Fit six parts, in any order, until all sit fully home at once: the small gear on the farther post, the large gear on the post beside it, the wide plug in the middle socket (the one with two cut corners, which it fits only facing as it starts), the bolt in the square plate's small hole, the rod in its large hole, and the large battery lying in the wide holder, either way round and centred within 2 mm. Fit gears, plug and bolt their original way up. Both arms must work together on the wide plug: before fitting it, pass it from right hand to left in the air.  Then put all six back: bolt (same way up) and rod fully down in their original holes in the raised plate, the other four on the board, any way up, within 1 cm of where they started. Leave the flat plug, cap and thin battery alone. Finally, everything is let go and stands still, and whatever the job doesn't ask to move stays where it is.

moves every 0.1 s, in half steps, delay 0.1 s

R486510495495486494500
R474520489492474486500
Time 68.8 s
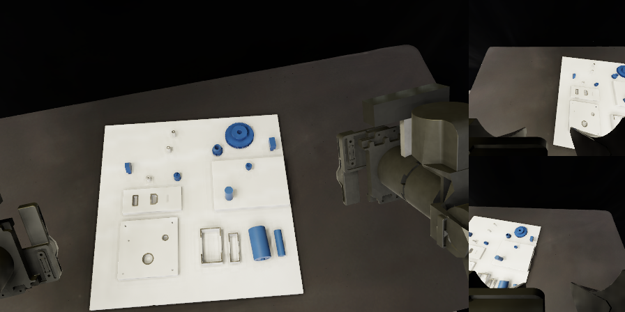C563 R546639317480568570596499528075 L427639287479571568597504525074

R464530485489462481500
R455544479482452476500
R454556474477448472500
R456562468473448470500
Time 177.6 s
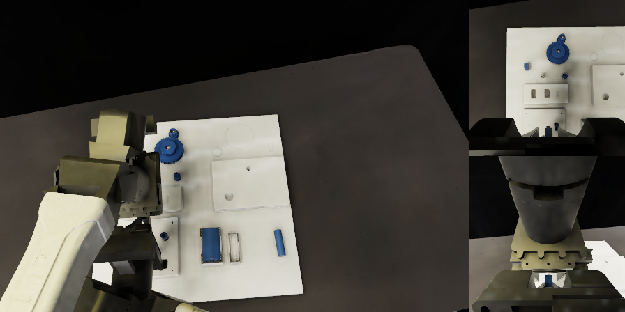C563 R459666309492522597600499508009 L460666312494593537600503507032

hold
hold
hold
L503500500500500500468
L502500499500500500468
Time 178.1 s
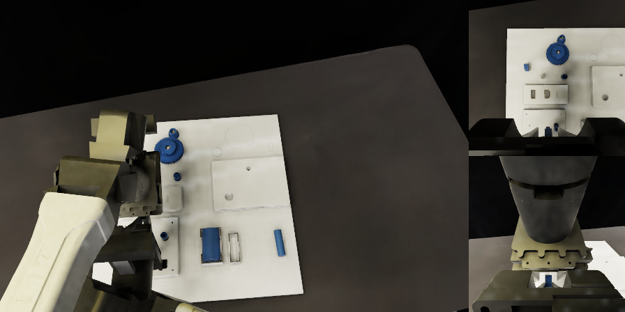C563 R459666309492522597600499508009 L460666312494592538600503507025

L502500499500500500481
L500500500500500500491
L500500500500500500491
L500500500500500500491
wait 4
R500500500500500500525
R500500500500500500525
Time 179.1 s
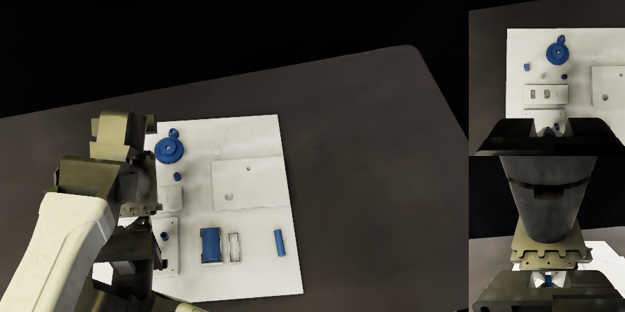C563 R459666309493522597600499508010 L460666312494592538600503507009

R500500500501498502522
hold
hold
hold
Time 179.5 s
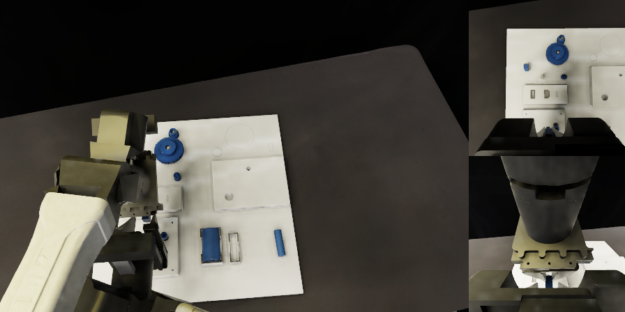C563 R459666309493521597600499508033 L461666312494592538600503507009

hold
R502504499
R505502479
R506498461
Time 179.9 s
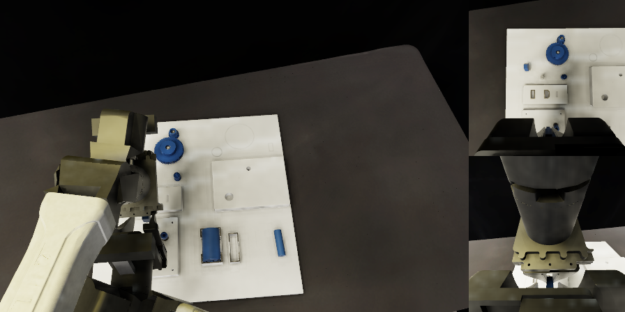C563 R459666309492521598600499508033 L461666312494592538600503507009

R510490443
R520478436
R552468452500506500500
R579456472501510504500
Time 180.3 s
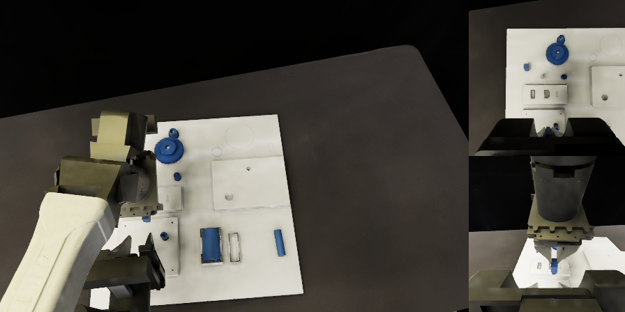C563 R458669300488522597599497513033 L461666312494592538600503507009

R601450492502512506500 L499504508498500501491
R606450502503510508500 L497506517495500504491
R594458505504510505500 L495508521495500504491
R586460519503508508500 L494514529492500506491
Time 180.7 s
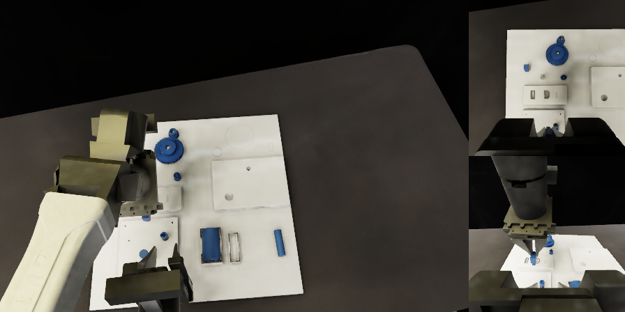C563 R473666295489524597599495512033 L461663314495591541600503508009

R584462533504508509500 L492532523485500506491
R567464530504506509500 L490544510480500507491
R549468536495488506500 L487548502477500509491
R533472541485472504500 L487544502476500511491
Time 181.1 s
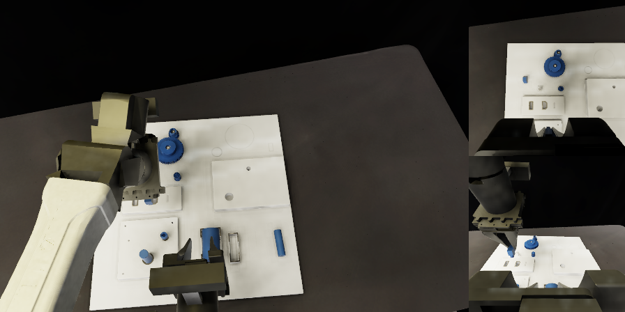C563 R485665299493523597600495508033 L461663319495591542600502508009

R529478553480458500500 L484538512478500511491
R526482565478454497500 L484540512478500511491
R514490566476446495500 L484544505476500511491
R506498562474440492500 L484546502474500512491
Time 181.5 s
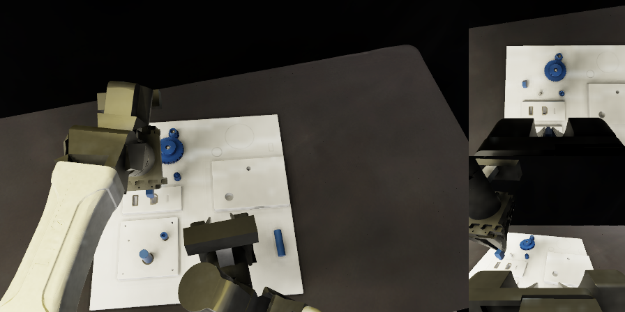C563 R492663309481533593598495521033 L461664323493591540600504508009

R506502558473438490500 L483548500474502512491
R503500555473436490500 L482548496474502512491
R497492550474438492500 L482548493474502512491
R492492543477442492500 L483548490475502513491
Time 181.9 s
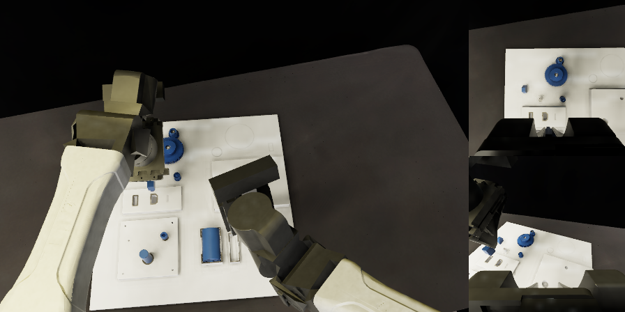C563 R498665321464545582590495542033 L461666327491593537599506508009

R491508529476450491500 L483548487477502512491
R492520503480462490500 L483554487478502511491
R493518488484474492500 L483560490479502508491
R494510482488484494500 L486564491482502509491
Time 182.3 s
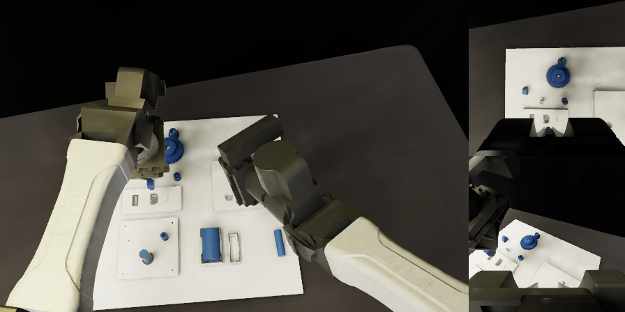C563 R498665328451552570581497559033 L460668328490593534599508508009

R496502488490492497500 L486564488483502507491
R498498494493496498500 L486560488485502506491
R498494497 L487562490485502506491
R500494500 L488556497489502506491
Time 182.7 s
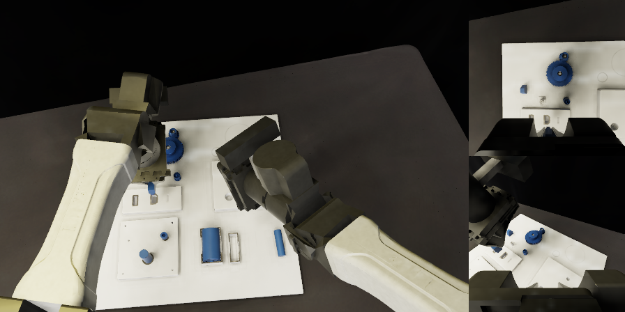C563 R498666326448555566578498563033 L460672327489595530599509508009

L487556500492502506491
R503504500 L487558500490502507491
R502504499 L489548498492502506491
L488538501494502505491
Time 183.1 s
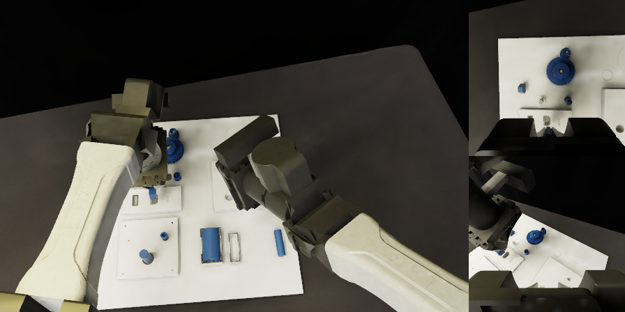C563 R498666326448556564577499564033 L460675327489595530599509508009

L488538501492502506491
R501498504 L489534498492502506491
R500496503 L489534498492502506491
R500496503 L487534500492502506491
L489532498492502506491
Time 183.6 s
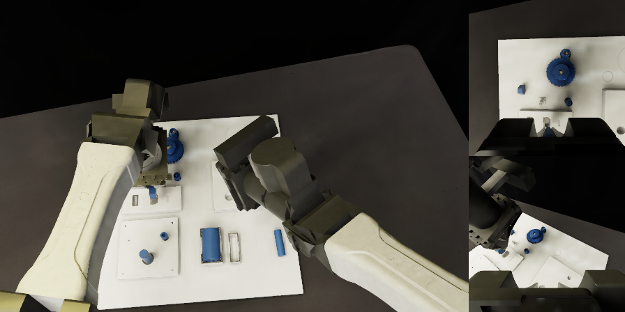C563 R498666326448556564577499564033 L460675327488595530599510507009

L492530499494500505491
L493518500
L496502501
L497496502
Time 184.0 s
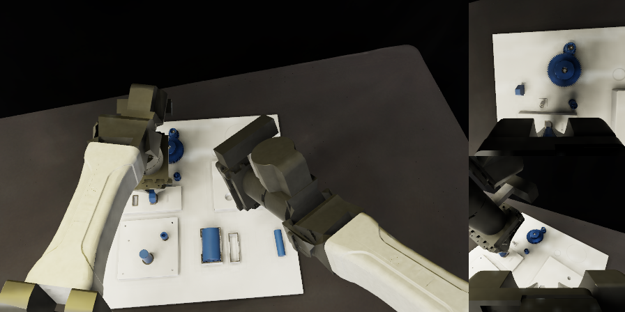C563 R498666326448556564577499564033 L459680326486595526599512506009

L497496502
L498496501
L500496503
L501496502
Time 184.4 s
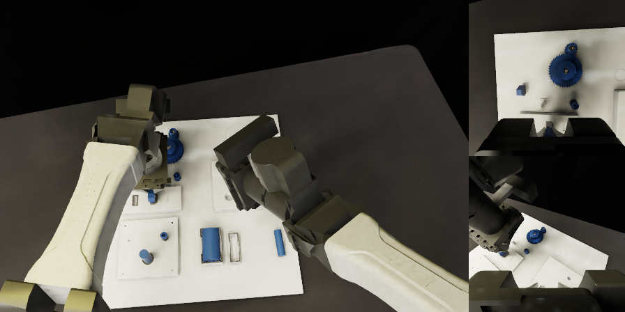C563 R498666326448556564577499564033 L459680326486595527599513507009

L501496502
L501496502
L501496502
L503496500
L501496502
L501496502
L501496502
L501496502
L501496502
L501496502
L501500502
L500502500
L500506500
L500508500
L500512500
L500514497
L501516494
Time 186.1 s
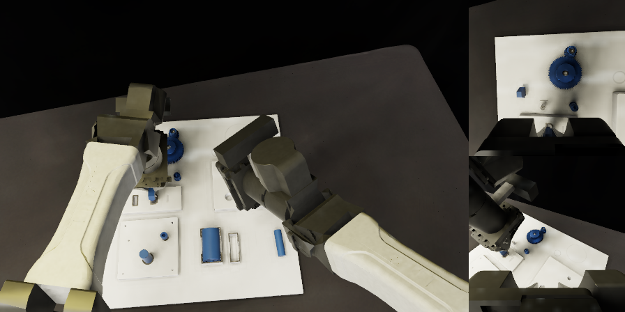C563 R498666326448556564577499564033 L459680328486595528599512507009

L500516493
L500518490
L499518488493502500491
L498518487493502500491
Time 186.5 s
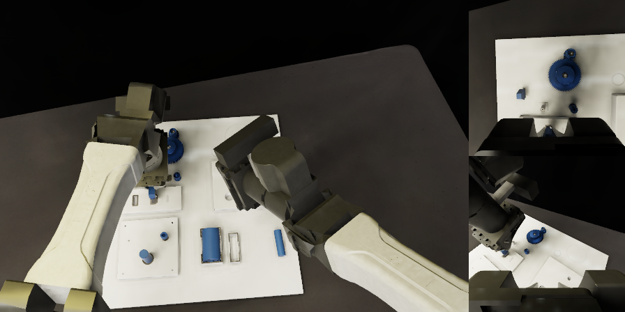C563 R498666326448556564577499564033 L459680328486595529599512507009

L498516487493500500491
L498516487493500500491
L498516487493500500491
L499516488493502500491
L500514490
L500510493
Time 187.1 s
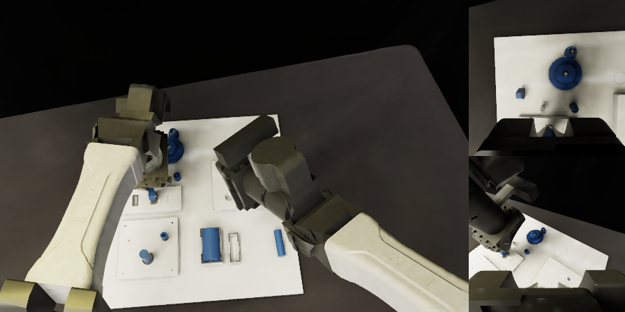C563 R498666326448556564577499564033 L459680328486595528599512507009

L500510493
L500510493
L501506494
L502502496
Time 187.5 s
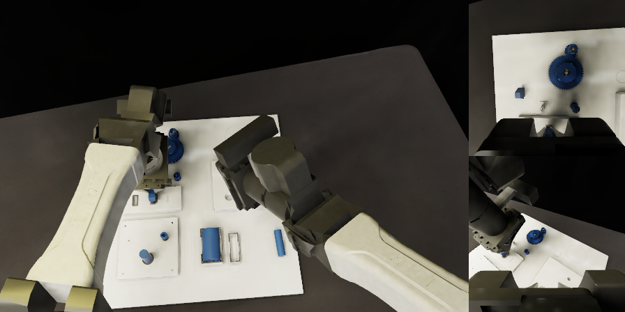C563 R498666326448556564577499564033 L458681327486595527599513506009

L500502497
L500502497
L502502496
L502502496
L502502496
hold
L500502497
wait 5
L500502497
L502502499
L502504503
L505504506
L507504510
L510504513
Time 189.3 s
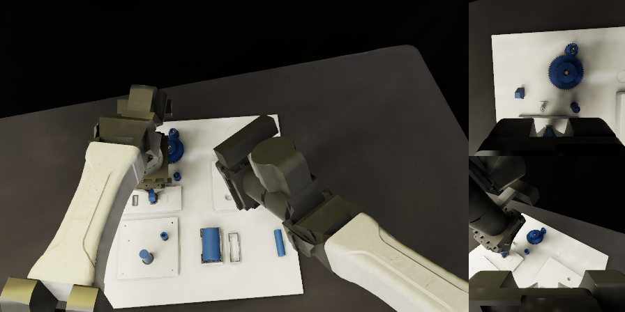C563 R498666326448556564577499564033 L458681327486596526599513506009

L508504511509500496491
L507502510517500490491
L505504506525500484491
L504506505527500480491
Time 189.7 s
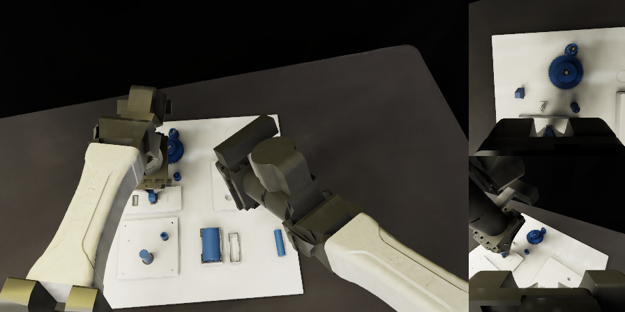C563 R498666326448556564577499564033 L458681327487595529599512506009

L504510505521500485491
L502512503512500489491
L502516503506500495491
L501520502505500496491
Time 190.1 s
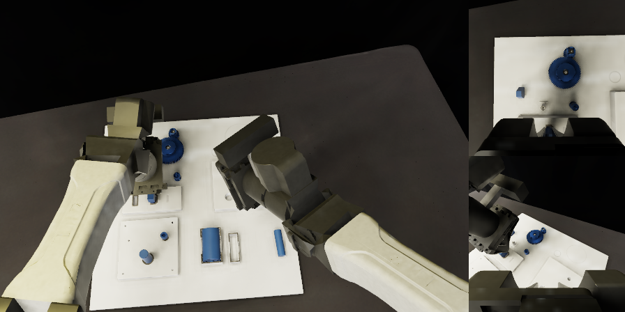C563 R498666326448556564577499564033 L458681327493593537600505507009

L501522502
L501524502
L500524503
L502524503
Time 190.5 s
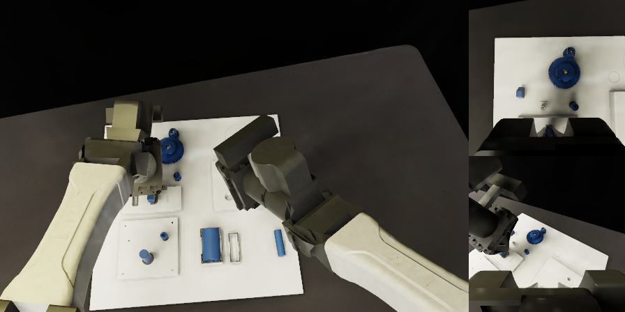C563 R498666326448556564577499564033 L458681327493592538600505507009

L502524503
L501524504
L501524502
L501524502
L502524503
L502524503
L501512502
L501500502
L501488502
L501476502
L501464502
L500454503
L502442509504500499491
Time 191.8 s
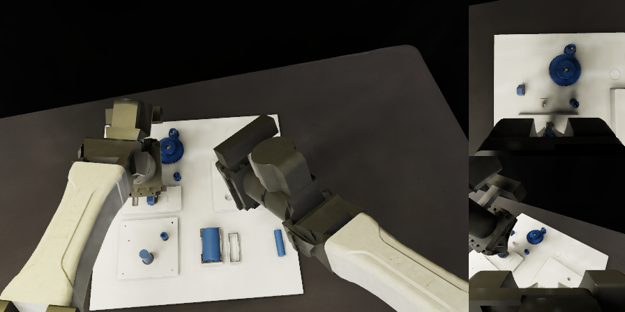C563 R498666326448556564577499564033 L458681325493593535600505507009

L502432516509500498491
L504442519512500499491
L505456516510500500491
L504468512510500500491
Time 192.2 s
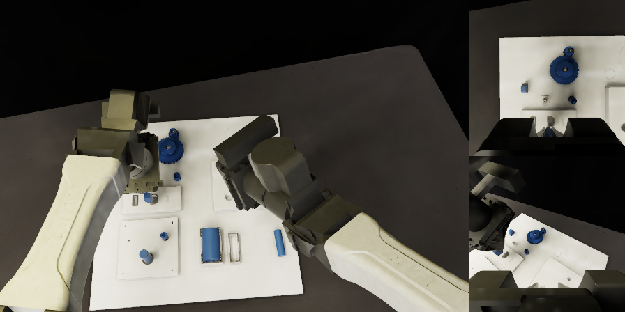C563 R498666326448556564577499564033 L458676325493594534600505507009

L505468516512500499491
L504466522513500498491
L504466522514500499491
L505468521513500498491
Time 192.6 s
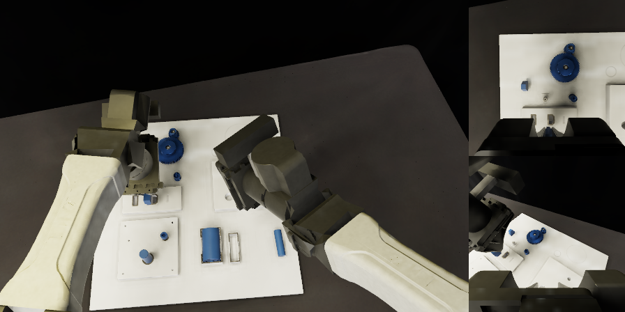C563 R498666326448556564577499564033 L458676324493594533600505507009

L503472518512500499491
L504474515510500500491
L504478515510500500491
L503482510507500500491
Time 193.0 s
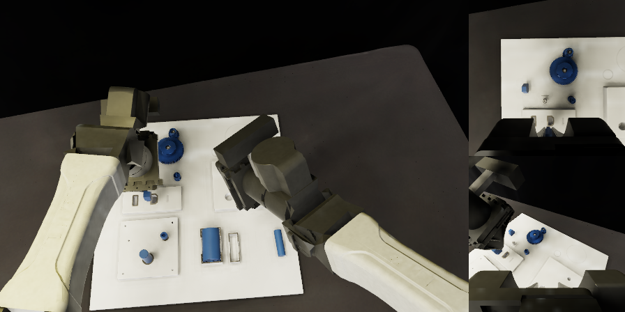C563 R498666326448556564577499564033 L458675326493594534600505507009

L502484509507500500491
L502484509507500500491
L503484508507500500491
L502486506
L501488504
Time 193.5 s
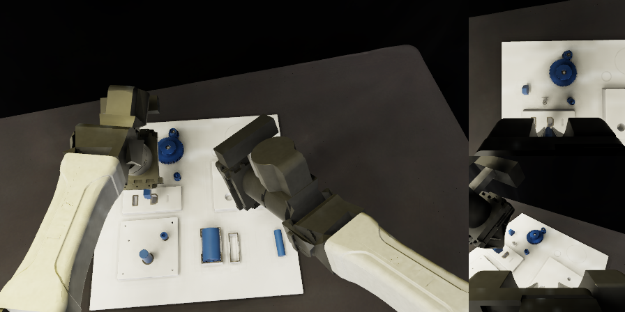C563 R498666326448556564577499564033 L458674327493593536600505507009

L498492501
hold
L499506496
L501508494
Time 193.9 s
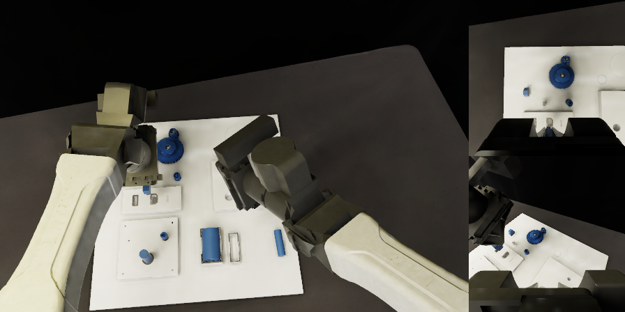C563 R498666326448556564577499564033 L458672327493592539600504507009

L501508494
L501508494
L499508496
L499508496
L499508496
L499508496
L499508496
L500506497
L500504497
hold
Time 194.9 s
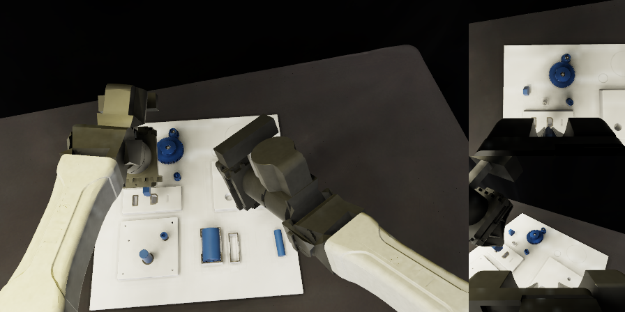C563 R498666326448556564577499564033 L458672327493592538600504507009

L500504500494500502491
L503506500491500504491
L503506500488500507491
L502518496483500510491
L500536487477500512491
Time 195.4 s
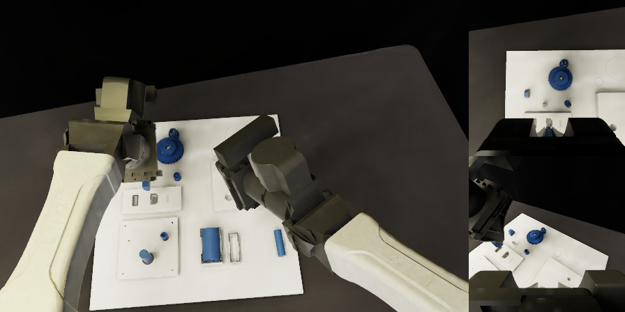C563 R498666326448556564577499564033 L458669329493591540600504507009

L499548478471498514491
L495546476471498514491
L493540478474498512491
L491540477478496511491
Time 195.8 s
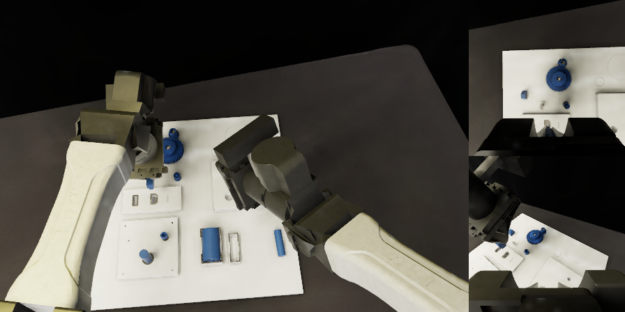C563 R498666326448556564577499564033 L460671329491593535600507506009

L492542479482496509491
L493548483484498509491
L493552483484498509491
L495554484484498509491
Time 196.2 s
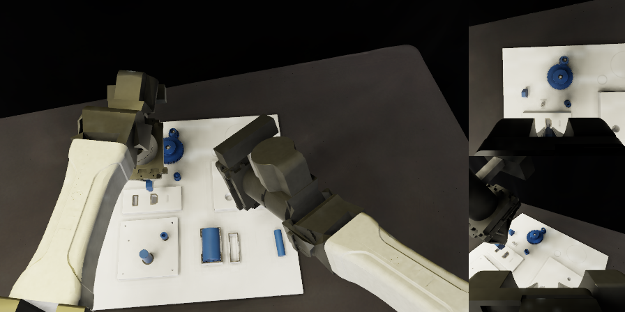C563 R498666326448556564577499564033 L459671329490594533599509506009

L495556486486498508491
L496556491488498507491
L494552492489498506491
L495546496492498506491
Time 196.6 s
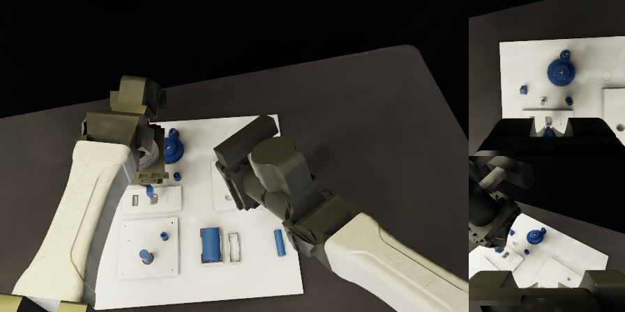C563 R498666326448556564577499564033 L459674327489595530599509505009

L496540501494498505491
L495534504495498506491
L495532504495498506491
L495532504495498506491
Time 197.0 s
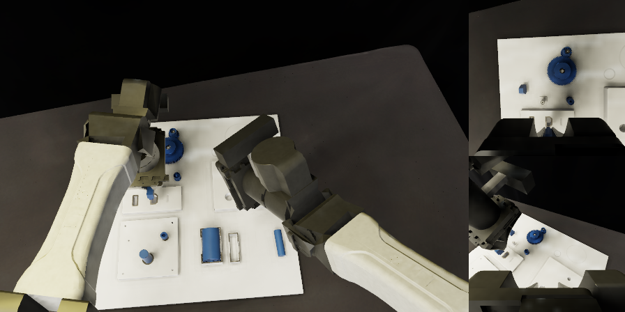C563 R498666326448556564577499564033 L459675326489595529599510505009

L497530502494498505491
L498524501
L500508503
L501492504
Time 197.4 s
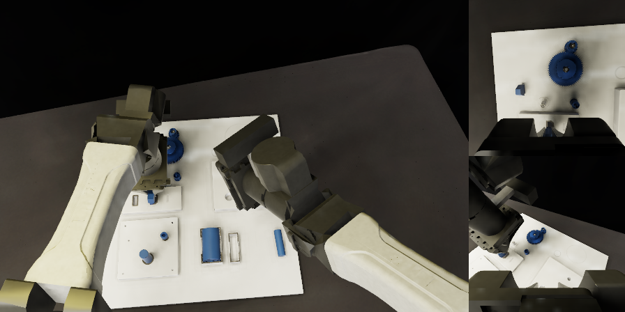C563 R498666326448556564577499564033 L458681326487596525599512505009

L500484507
L501488504
L500492500
L499498496
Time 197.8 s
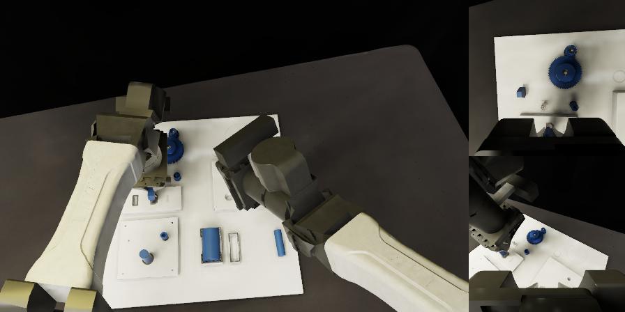C563 R498666326448556564577499564033 L458679327487595527599512506009

L501500494
L501500494
L501500494
L501500494
L501500494
L501500494
L501500494
L499500496
L499500496
L499500496
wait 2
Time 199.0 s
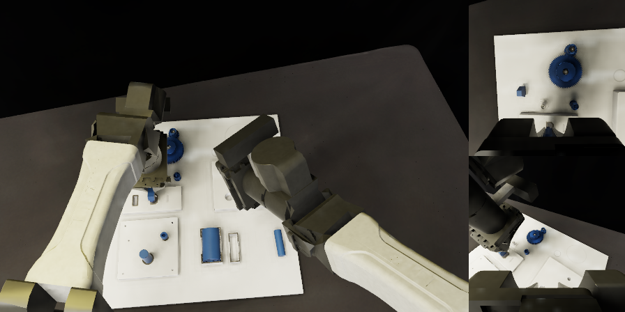C563 R498666326448556564577499564033 L459679327487596526599512506009

hold
L500502497
L500506497
L500508497
L500510497
L501510502
L501508504
L502508506
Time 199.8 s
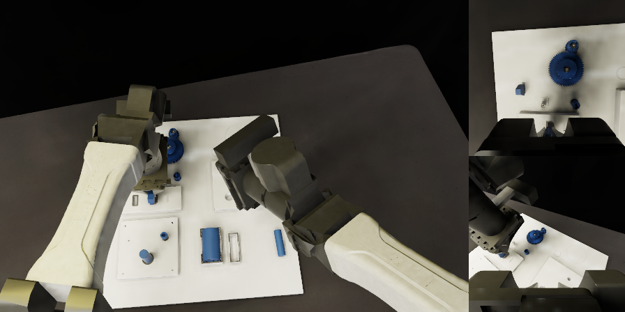C563 R498666326448556564577499564033 L458681326486596525599513506009

L502510506
L502508506
L503504510507500500491
L501502512507500500491
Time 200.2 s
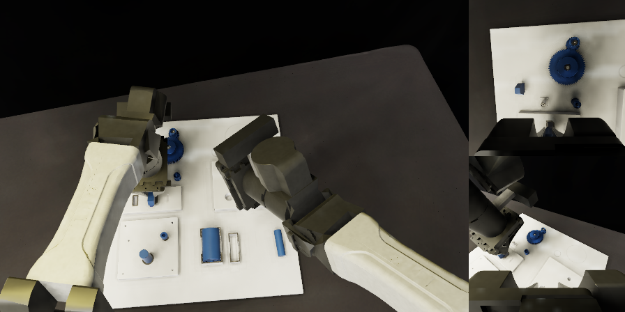C563 R498665326448556564577499564033 L458681325486596524599513506009

L501504512507500500491
L503504510507500500491
L501502512
L501502512
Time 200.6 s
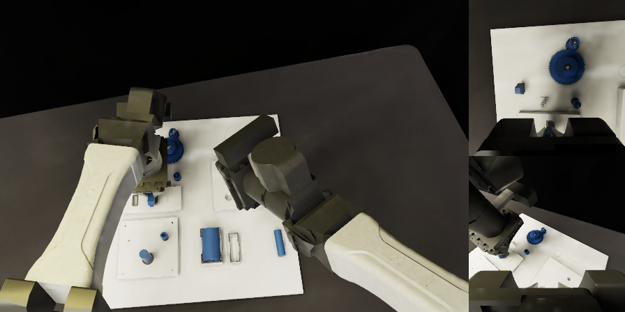C563 R498665326448556564577499564033 L458681325486596525599513506009

L501502512
L503502510
L502504513
L502504513
L506504518
L508504521
L509506523
L512506526
L507506522510500493491
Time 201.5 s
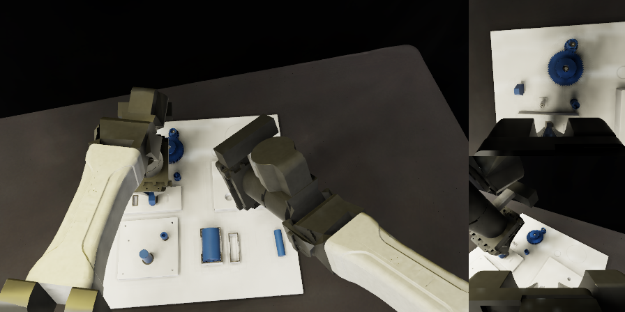C563 R498665326448556564577499564033 L459681326486596526599513506009

L502506516514500489491
L499506508521500485491
L502506506523500481491
L501510504516502481491
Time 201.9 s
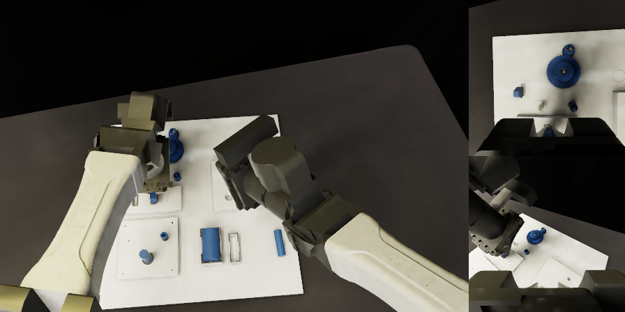C563 R498665326448556564577499564033 L459681327487593533599511507009

L500514503506502485491
L501518502502502489491
L501520502501502492491
L501522502500502493491
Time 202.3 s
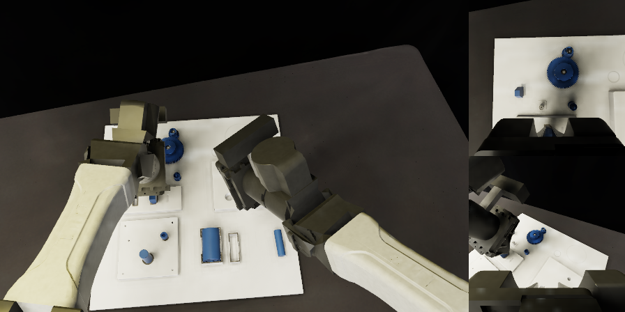C563 R498665326448556564577499564033 L459681327491592539600507507009

L501524502497502492491
L501524502497502492491
L501524502497502492491
L501524502497502492491
L501524502497502492491
L501524502497502492491
L501524502497502492491
L501524502497502492491
L501524502497502492491
L500512500496502495491
L500500500
L500488500
L500476500498500497491
L500464500
L500454500499500498491
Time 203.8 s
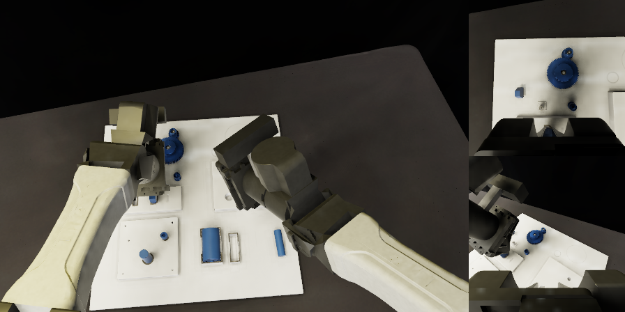C563 R498665326448556564577499564033 L459681327491591540600506507009

L500450497
L501448492
L499458488
L498468487
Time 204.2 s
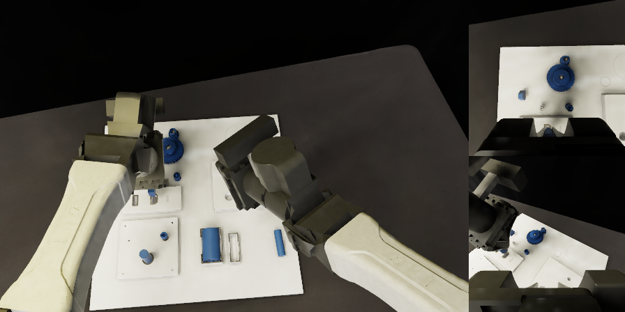C563 R498665326448556564577499564033 L459676329492591542600506508009

L496480485
L496482485
L499482488
L499482488
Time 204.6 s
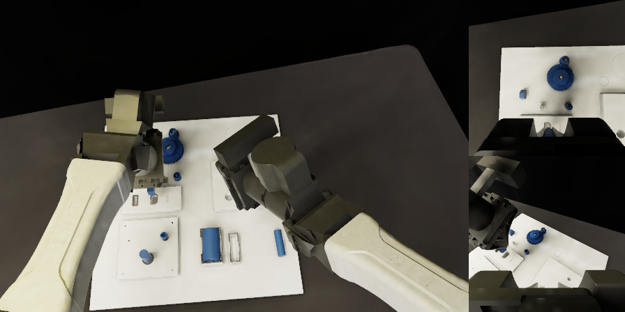C563 R498665326448556564577499564033 L459675328492591541600506508009

L501482492
L500488493
L499492496
L499498496
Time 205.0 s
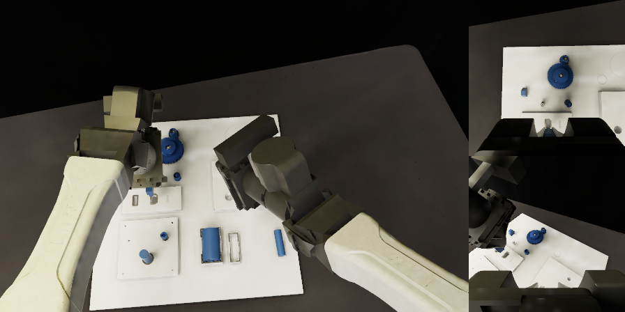C563 R498665326448556564577499564033 L459673327491592539600506507009

hold
hold
L500496503
L500498503
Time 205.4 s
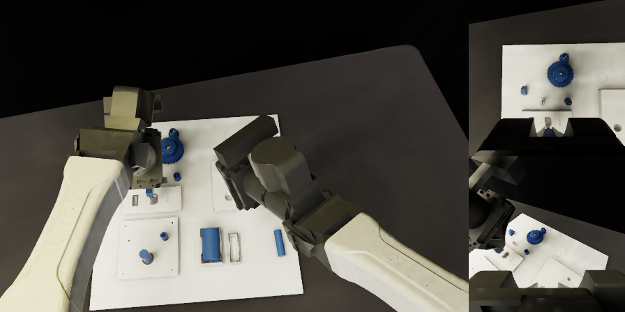C563 R498665326448556564577499564033 L459673327492592538600506507009

L500498503
L498496504
L498498504
L500498503
L500496503
hold
hold
L500498503
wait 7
L501500502498500504491
L501504502494500505491
L500506500490500507491
L501522492482500509491
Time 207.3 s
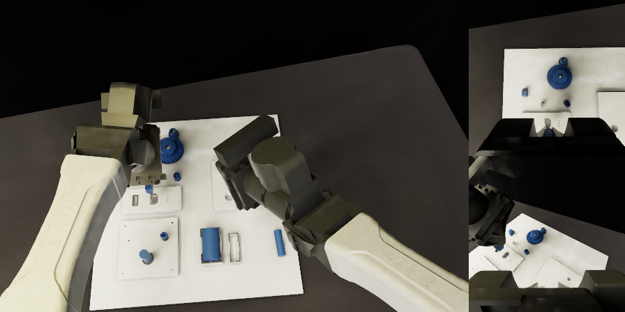C563 R498665326448556564577499564033 L459669329492591541600505508009

L500548480473500510491
L496568471464500512491
L492576466462500513491
L492570466464500515491
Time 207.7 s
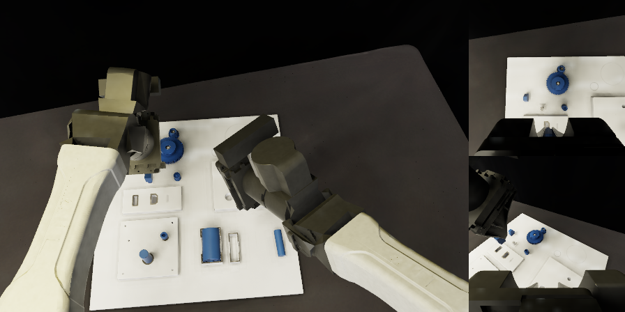C563 R498665326448556564577499564033 L459667331492591541600505508009

L492564466470500513491
L493564470474500512491
L494566472477500512491
L495572474478500511491
